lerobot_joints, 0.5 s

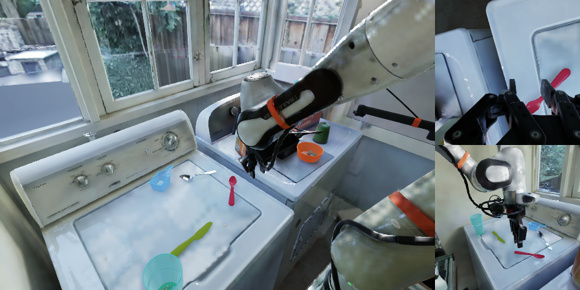R joints -7 -19 0 -154 -11 135 9, 387 -77 142, -2 -14 -99, 15 98 -14, 40. Camera 1 393 652, 66 -50 -56, -61 -80 0
{"j1.pos": -7.1, "j2.pos": -19.1, "j3.pos": -0.5, "j4.pos": -153.6, "j5.pos": -11.3, "j6.pos": 134.6, "j7.pos": 8.6, "grip.pos": 45}

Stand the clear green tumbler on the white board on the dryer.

{"j1.pos": 6.9, "j2.pos": -31.2, "j3.pos": 12.3, "j4.pos": -156.5, "j5.pos": 3.2, "j6.pos": 125.3, "j7.pos": 25.2, "grip.pos": 44}
